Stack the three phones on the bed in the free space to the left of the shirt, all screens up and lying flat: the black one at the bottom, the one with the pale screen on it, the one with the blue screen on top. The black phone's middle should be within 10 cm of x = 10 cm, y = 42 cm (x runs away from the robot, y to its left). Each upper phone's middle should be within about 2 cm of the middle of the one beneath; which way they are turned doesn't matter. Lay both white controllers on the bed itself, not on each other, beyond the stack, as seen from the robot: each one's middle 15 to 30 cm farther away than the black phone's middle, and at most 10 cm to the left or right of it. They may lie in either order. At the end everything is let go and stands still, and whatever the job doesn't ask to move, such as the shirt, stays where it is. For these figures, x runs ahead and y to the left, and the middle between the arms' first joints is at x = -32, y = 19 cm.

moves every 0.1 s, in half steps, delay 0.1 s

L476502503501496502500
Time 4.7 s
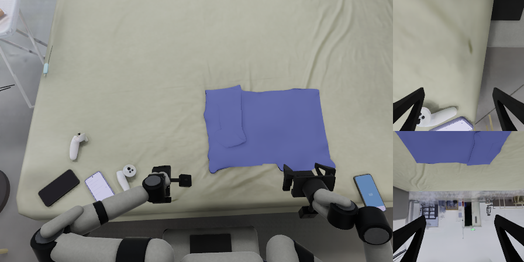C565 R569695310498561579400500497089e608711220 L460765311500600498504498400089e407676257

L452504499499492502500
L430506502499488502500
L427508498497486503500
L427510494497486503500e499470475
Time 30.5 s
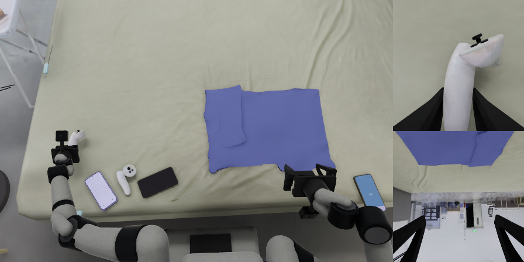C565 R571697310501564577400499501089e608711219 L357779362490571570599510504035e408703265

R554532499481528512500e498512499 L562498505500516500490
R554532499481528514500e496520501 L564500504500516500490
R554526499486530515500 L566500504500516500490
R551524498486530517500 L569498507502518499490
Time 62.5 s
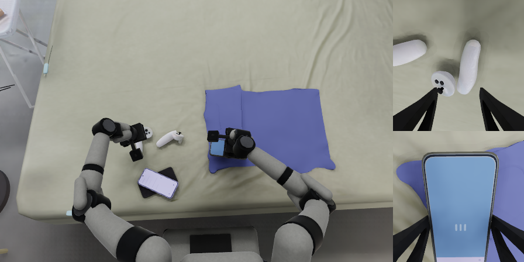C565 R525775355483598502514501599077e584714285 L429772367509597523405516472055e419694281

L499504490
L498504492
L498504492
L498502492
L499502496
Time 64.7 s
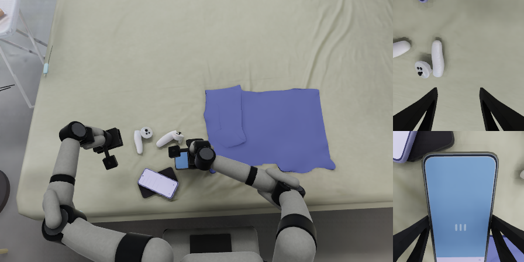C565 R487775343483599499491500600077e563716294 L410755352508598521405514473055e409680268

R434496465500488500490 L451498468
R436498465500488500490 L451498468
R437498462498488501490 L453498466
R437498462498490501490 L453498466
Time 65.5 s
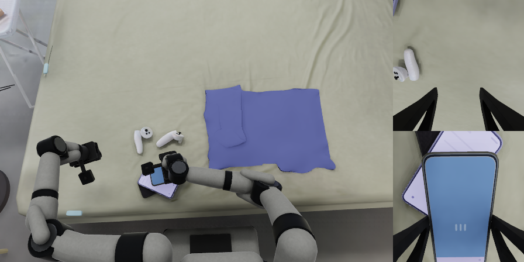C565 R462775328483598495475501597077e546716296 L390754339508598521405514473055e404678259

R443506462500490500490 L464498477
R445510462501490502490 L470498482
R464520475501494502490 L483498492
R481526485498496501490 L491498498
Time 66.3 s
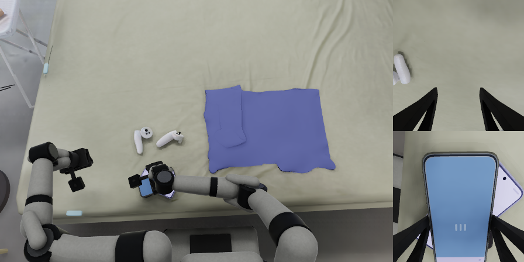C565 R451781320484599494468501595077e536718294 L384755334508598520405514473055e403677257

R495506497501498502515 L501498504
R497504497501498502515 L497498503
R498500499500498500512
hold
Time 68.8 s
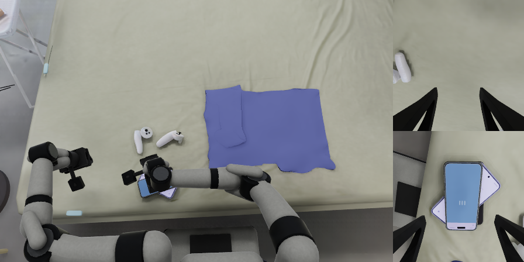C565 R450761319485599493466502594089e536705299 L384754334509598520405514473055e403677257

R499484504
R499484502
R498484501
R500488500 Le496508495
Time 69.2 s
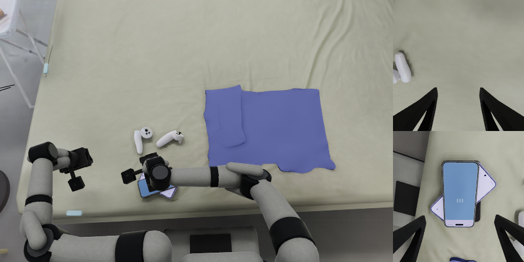C565 R450759320485599494466500594089e536703299 L384754334509598520405514473055e403677257

R499492498 Le496508495
R500494500 L502506491
R500494500 L502506491
R500494500
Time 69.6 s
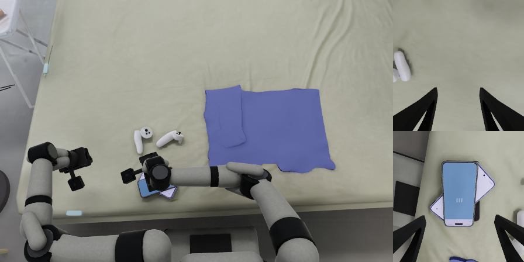C565 R450758320485599495466500594089e536703300 L383755335508597521405514473055e403678256

R500496500 L502496501
hold
hold
hold
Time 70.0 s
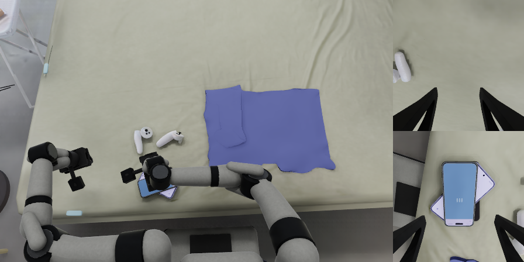C565 R450758320484599494467500594089e537702300 L384754335509597521405514473055e403678256

hold
hold
hold
hold
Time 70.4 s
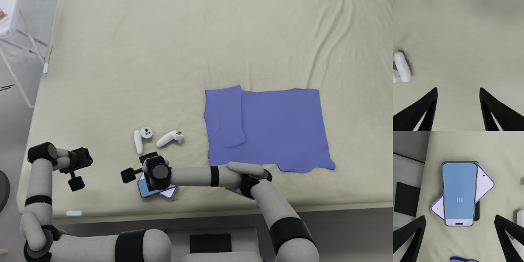C565 R450758320484599494467500594089e537702300 L384754334508597521405514473055e403678256

hold
hold
hold
hold
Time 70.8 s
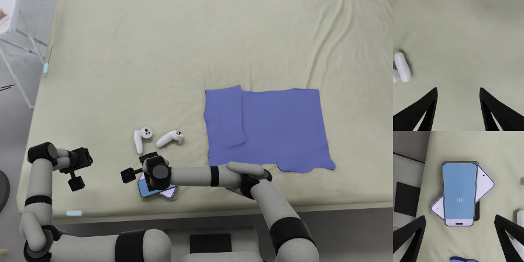C565 R450758320484599494467500594089e537702300 L384754334508597521405514473055e403678256

hold
hold
hold
hold
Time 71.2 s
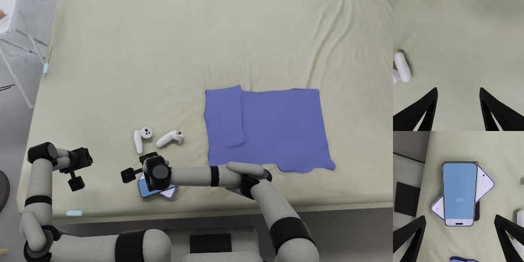C565 R450758320484599494467500594089e537702300 L384754334508597521405514473055e403678256

done
